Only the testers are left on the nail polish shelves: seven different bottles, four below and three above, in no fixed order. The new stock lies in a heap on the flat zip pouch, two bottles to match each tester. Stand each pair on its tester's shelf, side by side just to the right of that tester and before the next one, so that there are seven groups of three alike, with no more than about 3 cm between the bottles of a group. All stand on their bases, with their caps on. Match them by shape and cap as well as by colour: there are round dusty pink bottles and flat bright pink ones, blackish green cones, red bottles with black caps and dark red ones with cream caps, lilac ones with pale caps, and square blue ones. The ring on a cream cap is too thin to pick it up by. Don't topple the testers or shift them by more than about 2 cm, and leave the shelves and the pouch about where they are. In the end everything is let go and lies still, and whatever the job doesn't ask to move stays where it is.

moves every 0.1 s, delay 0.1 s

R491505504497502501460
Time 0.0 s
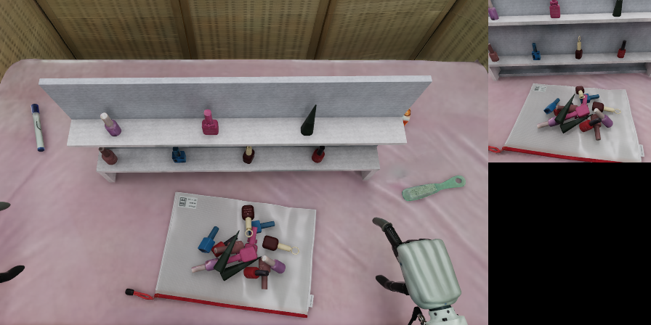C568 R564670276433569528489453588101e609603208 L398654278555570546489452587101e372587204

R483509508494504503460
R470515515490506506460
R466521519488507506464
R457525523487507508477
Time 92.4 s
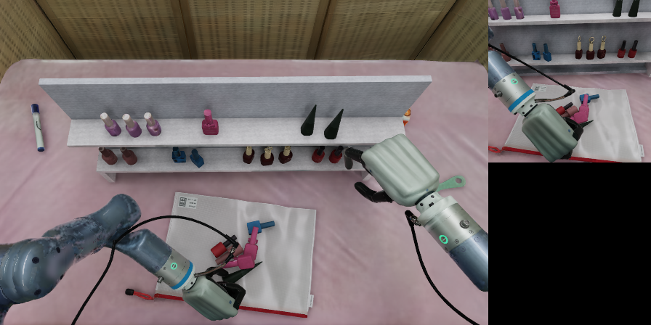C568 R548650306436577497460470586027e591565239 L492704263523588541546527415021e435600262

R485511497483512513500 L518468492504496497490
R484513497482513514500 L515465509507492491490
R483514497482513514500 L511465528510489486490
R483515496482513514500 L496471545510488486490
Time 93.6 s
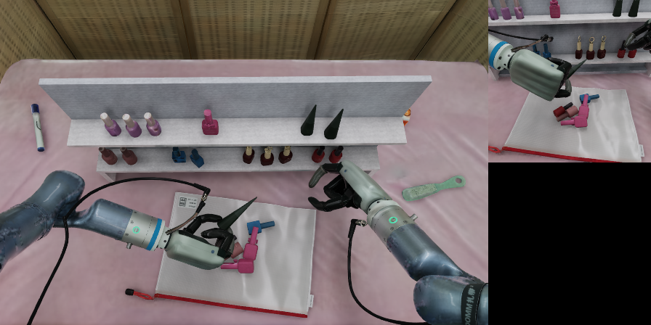C568 R531666302403523512520537591027e582567247 L489680290541566563567525430021e420598260

R482513493484515514500
R481513491484515514500
R481512491484515514500
R480510489484516513500
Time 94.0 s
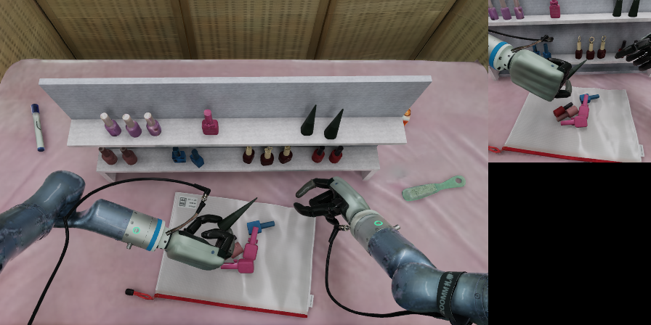C568 R524671300405508532530561573027e579569250 L489680291541566563567525430021e420598260

R480510488484516513500
R478509486485516514500
R478509485485516514500
R476507483485516513500
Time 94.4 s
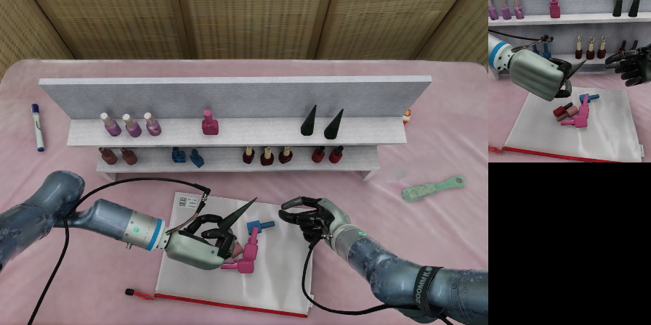C568 R518675296414500551532579553027e576572253 L489680291541566563567525430021e420598260

R475506482484516513500
R472505481485516513500
R471504482486517512500
R473502491491511508500
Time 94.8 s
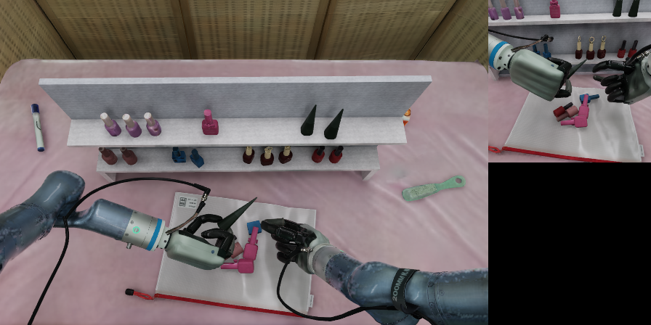C568 R507677288433499574524594523027e572575255 L489680291541566563567525430021e420598260

R476500501495505504500
R487499506499503501500
R494500502
hold
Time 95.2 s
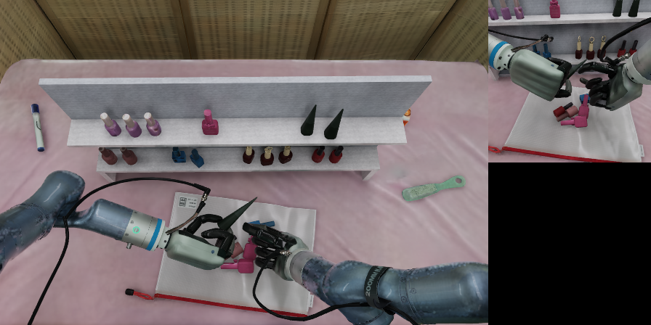C568 R501677289436500577522596518027e567576257 L489680291541566563567525430021e420598260

hold
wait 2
R495500506
R489501513499501501500
R487500515
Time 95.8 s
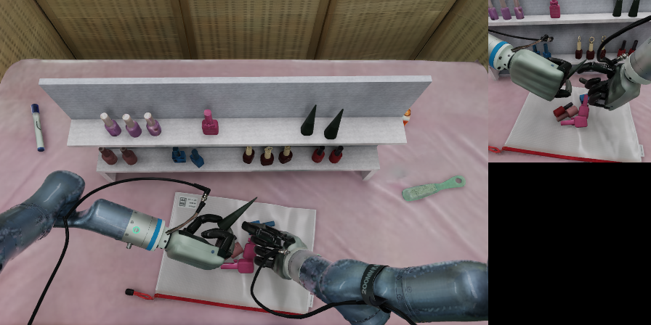C568 R500677290437500578522596518027e566576258 L489680291541566563567525430021e420598260

R490501512500501501500
R494501509
R495501506
R497501503
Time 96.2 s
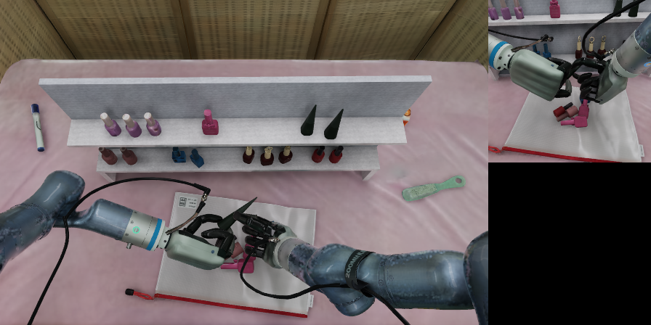C568 R496678295438499578521596517027e562576259 L489680291541566563567525430021e420598260

hold
R500501500500500500469
R501500500500500500469
R501500500500500500490
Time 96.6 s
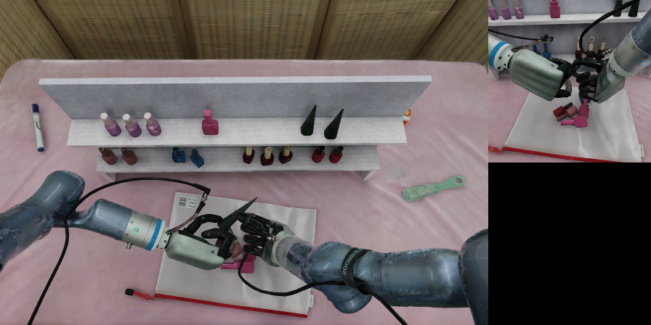C568 R495678295438499578521596517015e561576259 L489680291541566563567525430021e420598260

R501500500500500500490
R501500500500500500490
hold
L500500500500500500524
L500500500500500500524
L500500500500500500518
L500500500500500500506
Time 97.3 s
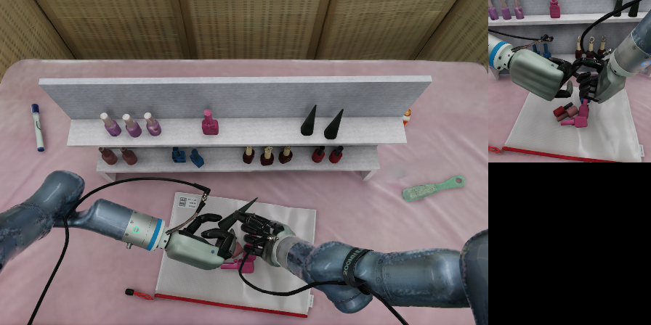C568 R496678295438499578521596517015e561576259 L489679291541566563567525430030e420598260

R501507504502500495490 L499491497500500500505
R503514508503501491490 L499482493
R511507514507501484490 L494473487499499500500
R520497517510500478491 L488468483498499500500
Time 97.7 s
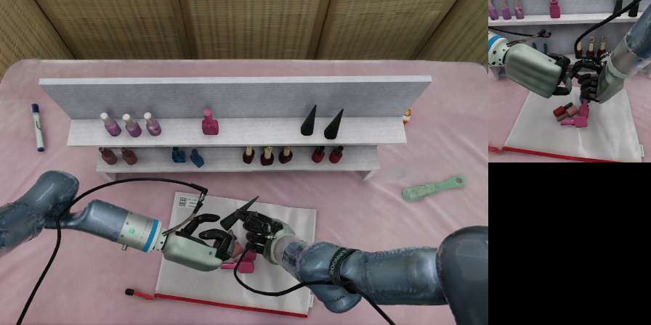C568 R498681298439504579533592521015e553575259 L488673288540566563568525431031e416591260

R527484520512500475491 L469477485492493498500
R531478518512501476491 L454489486486488497500
R536471519513502477491 L448502490482484498500
R538469518513502477491 L454505495481483497500
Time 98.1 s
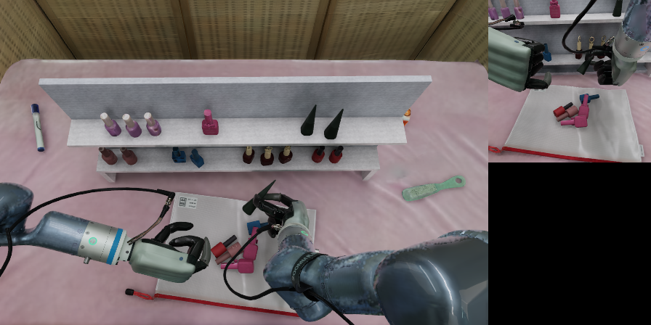C568 R509674305442510581559574533015e540567257 L475667284535574558576514437031e408584257

R540467516514502478491 L458508499481483497500
R541466515514502479491 L461509501481482497500
R545467513513502480491 L464509501481482496500
R546466513513502481491 L465509500481482496500
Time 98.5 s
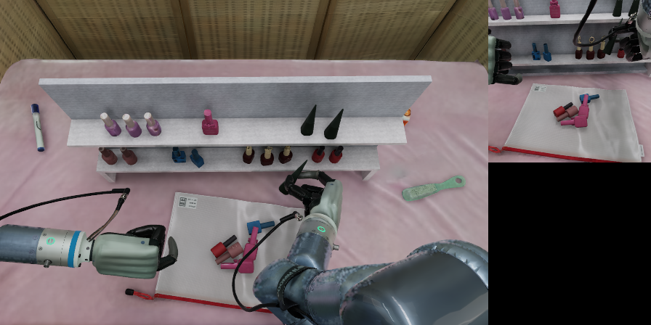C568 R528660312449511585580542543015e533563254 L456670284524588540592492461031e399587251

R548466511514501482491 L464507499482483497500
R548466511514500482491 L463506498483484497500
R548471510513498484491 L467504498486487498500
R547473511514496486491 L472502498489489499500
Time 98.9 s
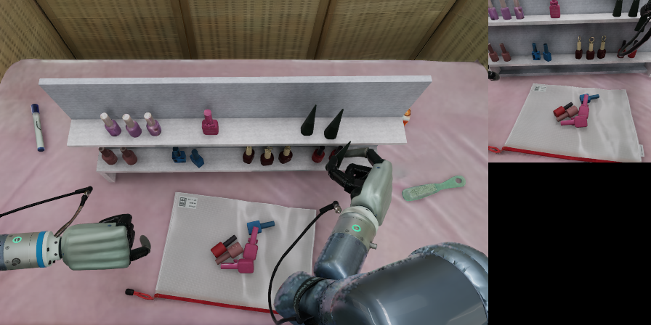C568 R547646317451505587587513548015e534563255 L442673283521595522597482486031e394590247

R531484517510494491491 L485500498495494499500
R514494523506492496491 L495500499
R502498517503495499491
R503499505
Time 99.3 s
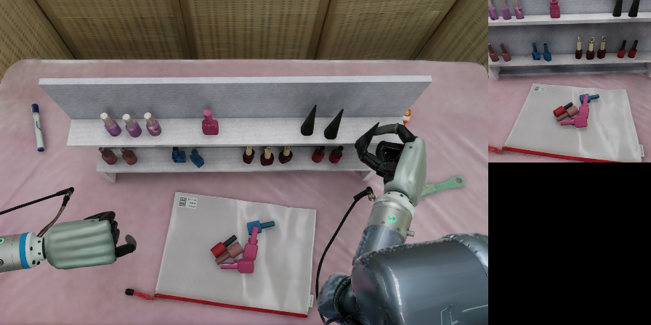C568 R555641323444501583583500556015e538567257 L438673283520596519598481492031e392591245

hold
R498501500
R498501500
hold
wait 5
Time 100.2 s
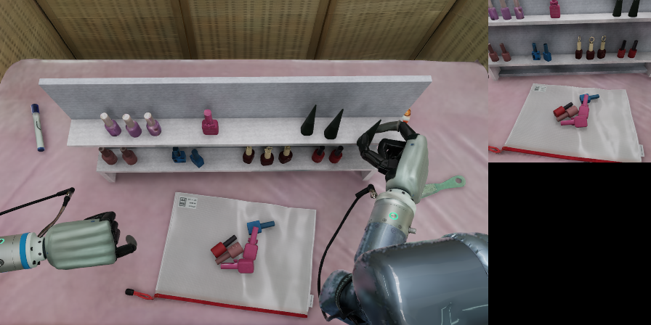C568 R555641324444501583583500556015e538567257 L438673283520596519598481492031e392591245

R495500508
R491500516499500501491
R489501517
R491502515499500502491
R494505510
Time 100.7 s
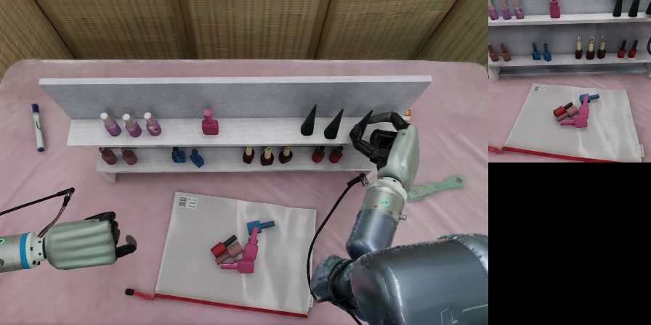C568 R552642329444501583583501556015e538567257 L438673283520596519598481492031e392591245

R496506506
R500505502
R501503500
hold
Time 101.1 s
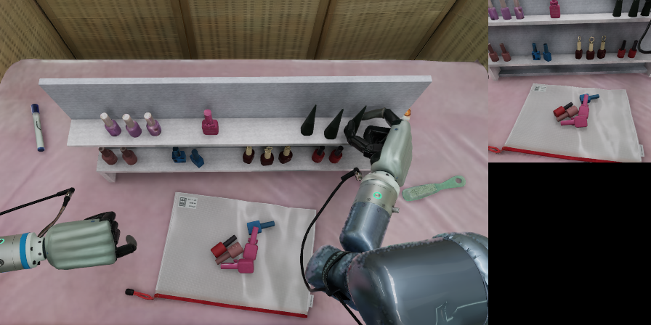C568 R551644332444501583583502556015e537568257 L438673283520596519598481492032e392591246

hold
R501501500500500500522 L510503502499501502486
R500500500500500500522 L520506503498501503486
R500500499500500500513 L532509506498502505494
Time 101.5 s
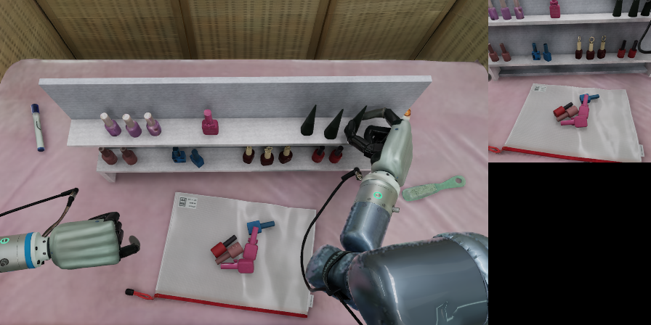C568 R551644332444501583583502556023e538568257 L442674283519597518598482492026e395589248

R500500499500500500505 L539512506497502507500
R503494494 L549514508497503508500
R507487488 L554516509496503509500
R512491485502496496500 L559517509496504509500
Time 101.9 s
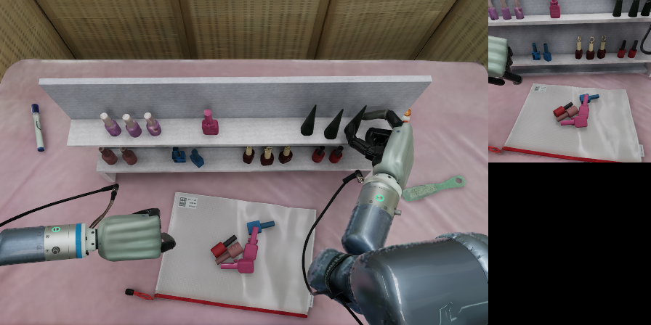C568 R552642329444501583583503556024e539569258 L460680286508599512599493489025e406585255

R514498484504491491500 L559517508496504510500
R512513485504485486500 L558516508496503510500
R507520488504480483500 L558516509497503509500
R502519485503478482500 L551514509498504508500
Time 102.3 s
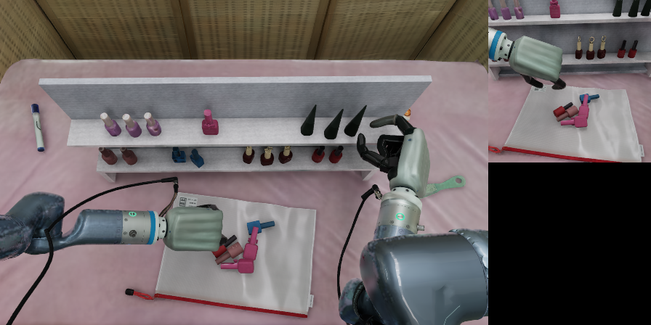C568 R554644324431505572571489569024e542574259 L480687289497600506599504486025e421584261

R500511484503478482500 L545512508498503507500
R497504481502478482500 L534509507499502506500
R495501479502478482500 L525508505500502504500
R493499477501478483500 L512505504e510505500
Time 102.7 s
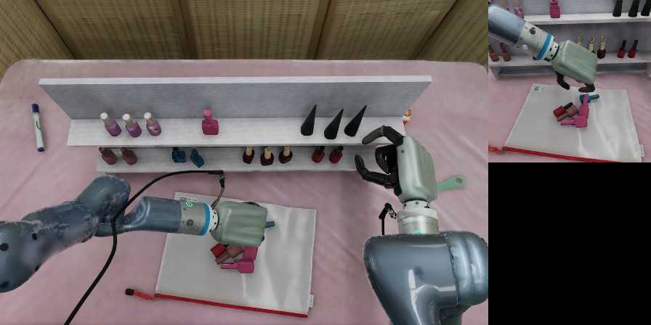C568 R553648317415522547541473587024e546586262 L497691291488599503598512482025e437587263

R492499475500478483500 L503502502
R493499478499481485500 L500500502
R495501481498485487500
R498501489499492493500
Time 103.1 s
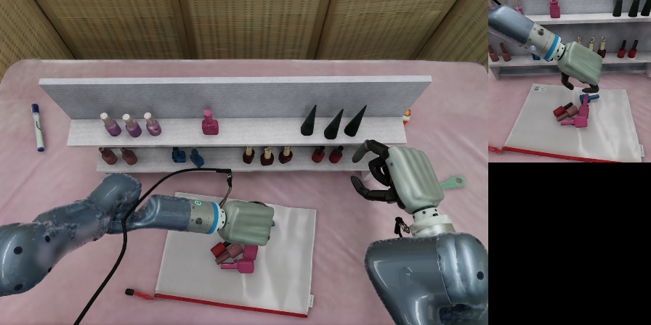C568 R549648307412544519505468595024e548590262 L499692292487599503597513481025e439588263

R500500497500497498500
hold
hold
hold
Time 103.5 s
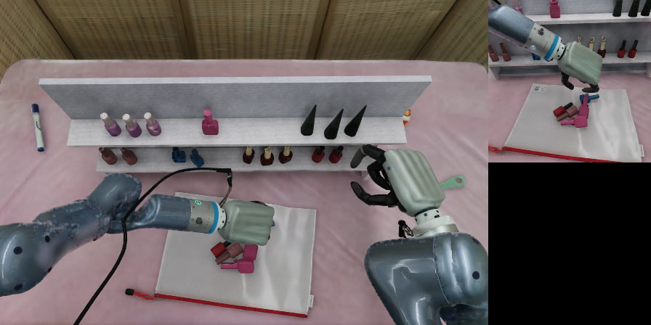C568 R549648306412545517502468595024e548590262 L499692292487599503597513481025e440588263

hold
L509507498499500500500
L517515497
L517518496499500501500
L513517499
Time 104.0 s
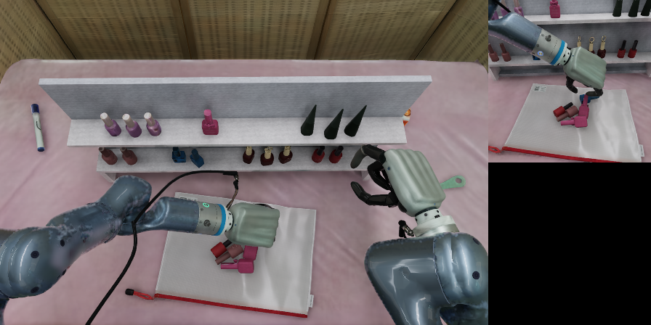C568 R549648306412545517502468595024e548590262 L503696291487599502597513481025e442592263

L507515500
L502514500
L498511501
L499507500
